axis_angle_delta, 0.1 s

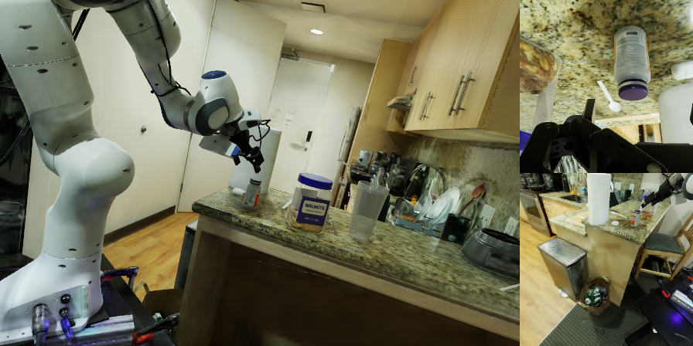R 518 55 149, 67 8 -74, -11 99 0, 88. Camera -206 -667 339, 72 66 -19, 69 -69 23

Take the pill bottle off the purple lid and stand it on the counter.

position: -0.1 0.0 0.2; gripper: 8.7
